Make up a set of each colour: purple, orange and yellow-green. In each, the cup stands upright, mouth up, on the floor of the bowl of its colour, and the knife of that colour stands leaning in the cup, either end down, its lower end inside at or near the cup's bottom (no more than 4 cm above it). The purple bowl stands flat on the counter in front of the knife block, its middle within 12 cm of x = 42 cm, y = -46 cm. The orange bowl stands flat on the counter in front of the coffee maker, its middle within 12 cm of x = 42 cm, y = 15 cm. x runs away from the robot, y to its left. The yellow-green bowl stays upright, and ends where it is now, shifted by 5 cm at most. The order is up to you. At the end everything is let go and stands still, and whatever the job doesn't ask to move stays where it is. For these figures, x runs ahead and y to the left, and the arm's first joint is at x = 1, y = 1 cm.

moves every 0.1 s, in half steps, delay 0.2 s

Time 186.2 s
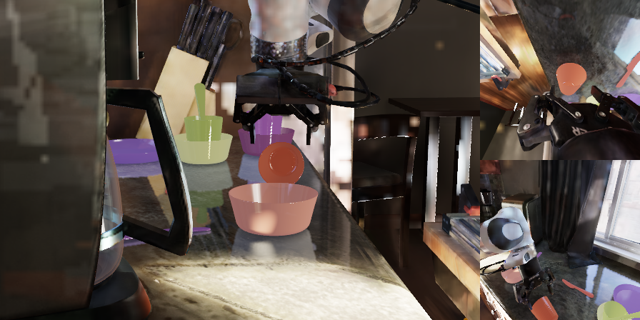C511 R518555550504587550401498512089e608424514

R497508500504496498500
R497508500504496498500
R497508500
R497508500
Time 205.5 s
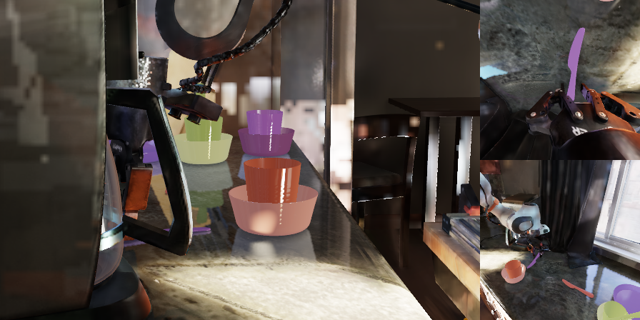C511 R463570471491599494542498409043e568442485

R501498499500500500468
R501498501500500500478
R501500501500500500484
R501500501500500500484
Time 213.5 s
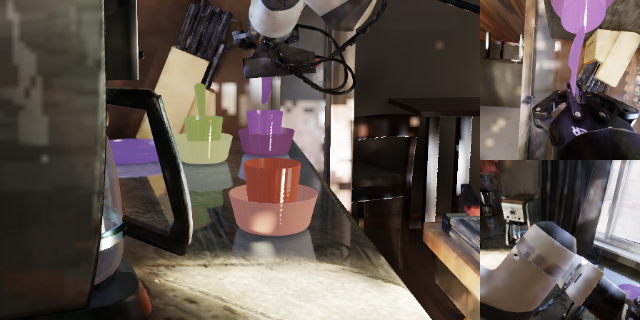C511 R511516635493530595401505491017e596426522

hold
hold
R504500498
R504500498
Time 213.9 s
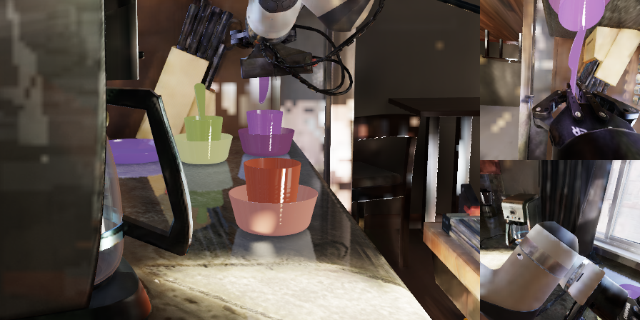C511 R511515635493530595400505492017e595427522

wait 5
R503530497503500500490
R503560497506500500490
R503586497506500500490
R501574499
R499570501
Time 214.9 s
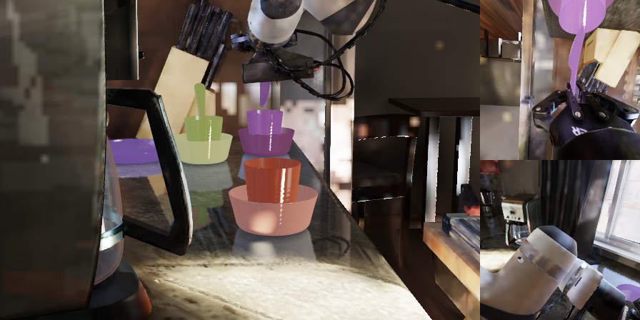C511 R512520635493528596401505491017e593428523

R497558503
R497552503
R497538506
R496534504
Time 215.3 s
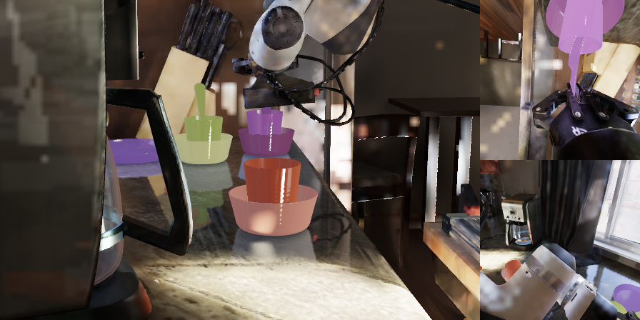C511 R512530634493528596401505491017e588430525

R495528506
R495526506
R495526506
R493524507
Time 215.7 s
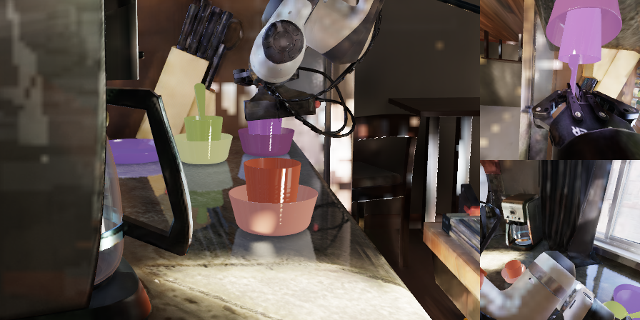C511 R512535634493528596401506491017e585431527

R493524507
R493524507
R493522507
R492516506
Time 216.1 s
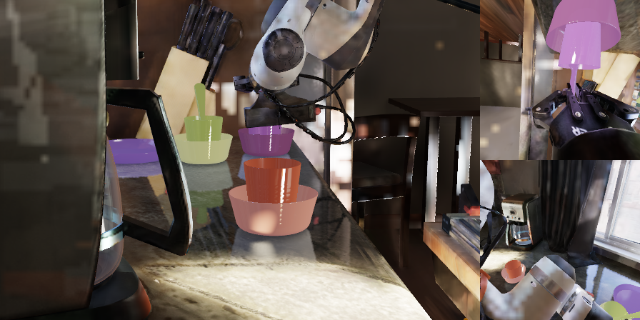C511 R512538634493528596401506491017e583432528

R492510506
R492504506
R495502506
R495502506503500500529
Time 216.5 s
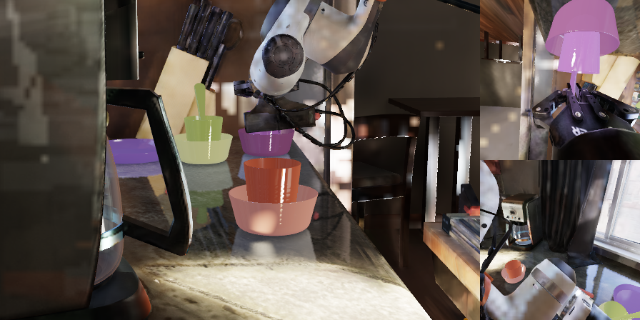C511 R512540634493528596401506491017e582433528

R496504504503500500529
R496504502501500501528
R497504500500500500518
R497500500500500500509
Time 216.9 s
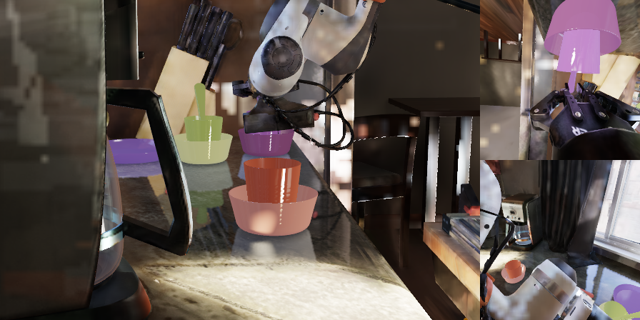C511 R512540635493527596401505491037e581433528

R499498499
hold
hold
hold
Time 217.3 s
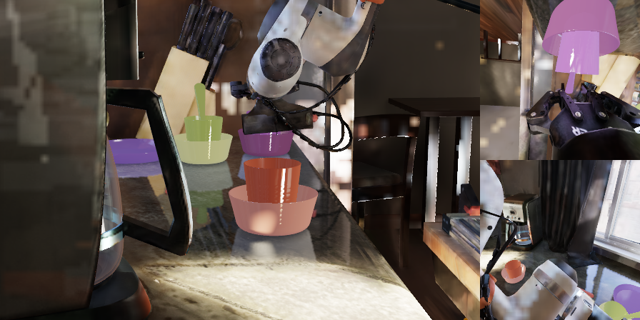C511 R511540635493527596401505491046e581434529

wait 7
R503490481
R503480464
R492468441489500498500
R487458423479500494500
R482454413471500493500
R468464408460498490500
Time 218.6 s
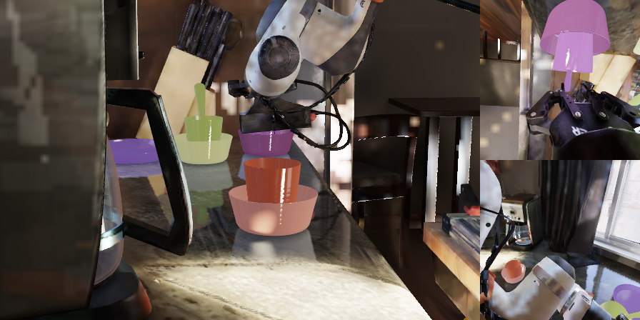C511 R509538631493529596401506491046e583432527

R461476407450496489500
R451490409444496490500
R440494412443496491500
R431500415443496491500
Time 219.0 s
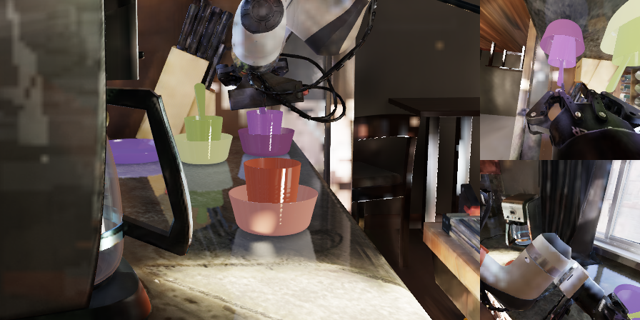C511 R504534618496548588401509490046e589429522

R427506417443494494500
R423512418443494494500
R423516421443494497500
R420520424443496497500
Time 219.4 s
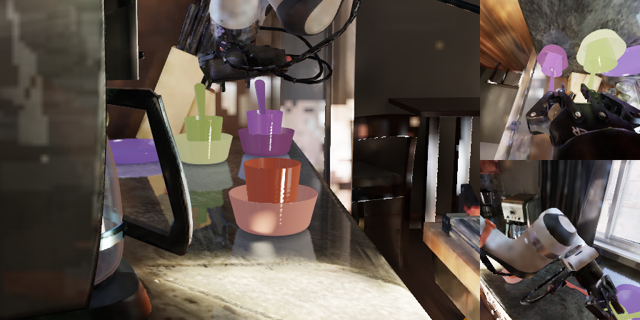C511 R496534605499571571401511488046e590428521

R416528426443496497500
R416534428445498498500
R419540431445500495500
R424546432445502495500
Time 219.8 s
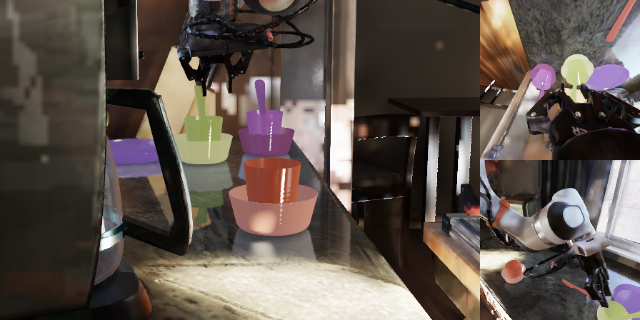C511 R488536595499586550402508484046e588429521

R425548437445504495500
R427556441443504497500
R433558446445504498500
R446546464459502497500
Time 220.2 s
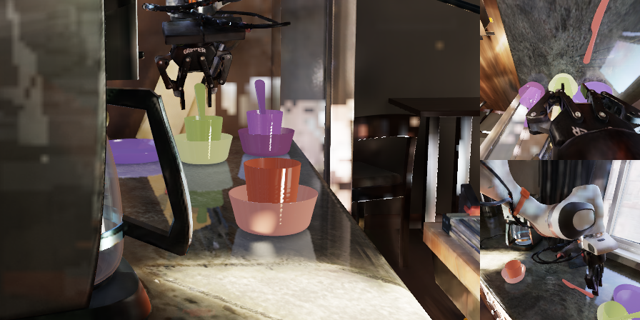C511 R478543582501598521401505483046e580433524

R454544474463502499500
R461542475466504499500
R464538475466504499500
R468532479472504498500
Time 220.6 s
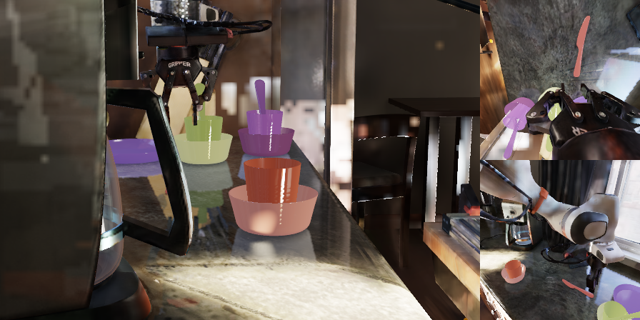C511 R473551577502600502401502484046e573438529

R471528484476502500500
R474524487479502499500
R478520488480502501500
R480518490482502499500
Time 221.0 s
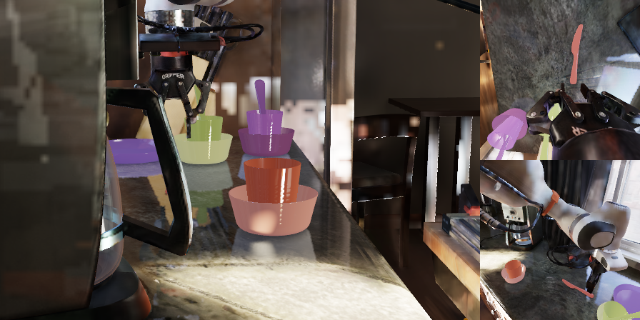C511 R470555574502600492401501485046e569442532

R481518491483502501500
R481516491483504501500
R484514491483504501500
R486508492487502499500
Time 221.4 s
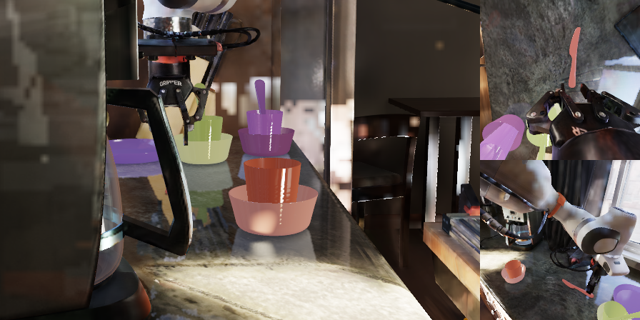C511 R469559573502599485401500486046e567444535

R486504495492502500500
R486500495494500500500
R487498493494500500500
R488498495494502500500
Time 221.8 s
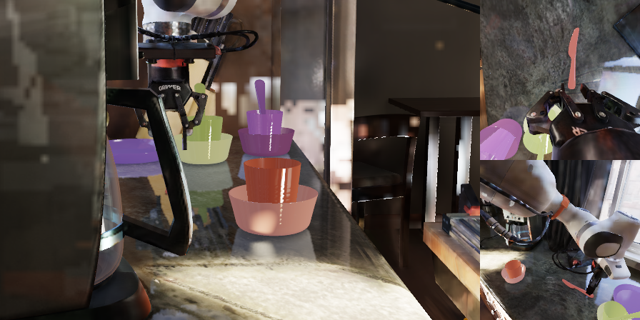C511 R469560573502598482401500486046e566446536

R490498496494502500500
R491500498
R494502500
R497502500
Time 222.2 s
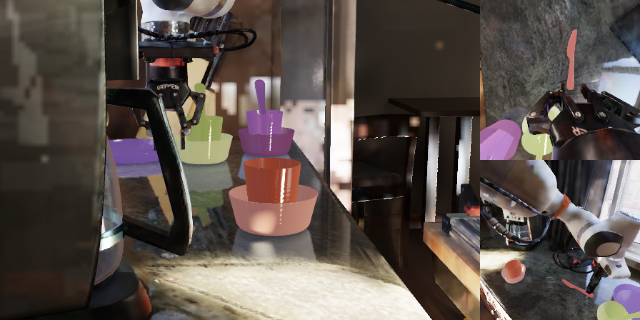C511 R468560572502598480401499487046e566446536

hold
hold
hold
hold
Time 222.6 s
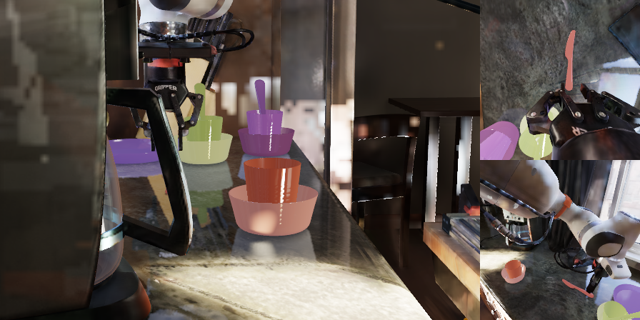C511 R467560572502598479401499487046e565447537

hold
hold
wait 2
R501518501
R500538503
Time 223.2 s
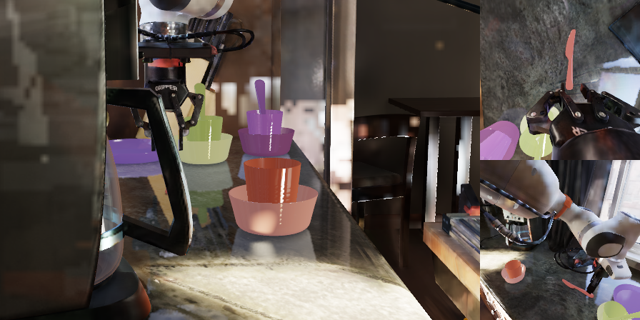C511 R467560573502598479401499487046e565447537

R502556504
R499572504
R495558506
R490538505
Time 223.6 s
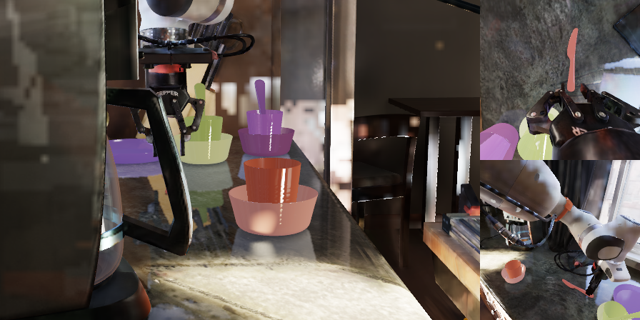C511 R468565572504598478401501487046e564449537

R490518505
R490506505503500506500
R489502506503500506500
R489502506503500506500
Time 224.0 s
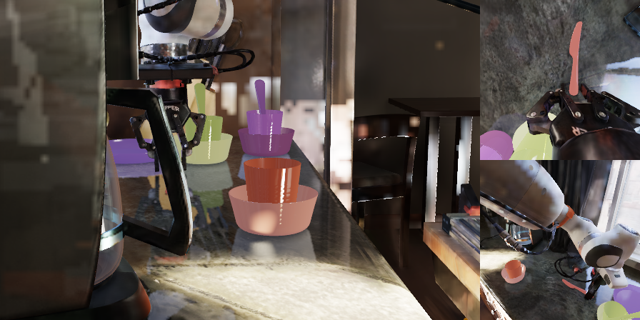C511 R469570572504597478401501486046e562451538

R493504505
R496504502
R500504500
R503506497
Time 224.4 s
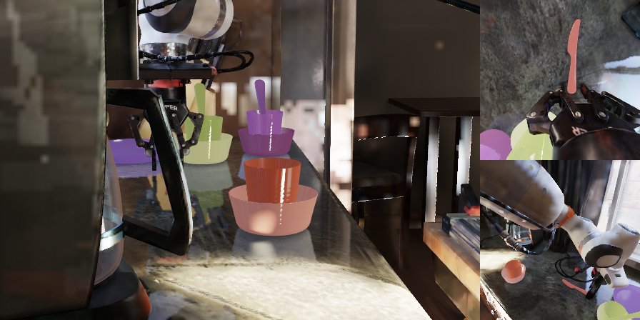C511 R467569573502598479401499487046e562451538

R503504497500500500460
R503504497500500500460
R501502499500500500460
R501500499500500500469
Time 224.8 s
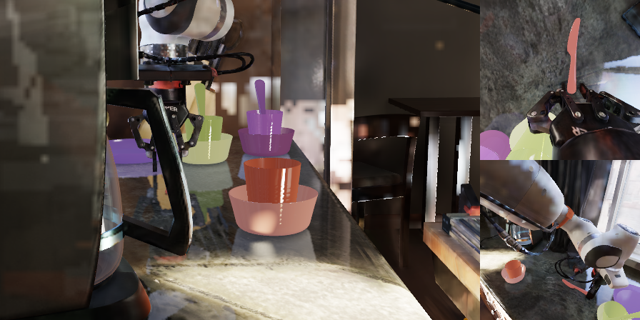C511 R467570573502598479401499487032e562451538

R503500500500500500478
R503500500500500500479
R503500500500500500479
hold
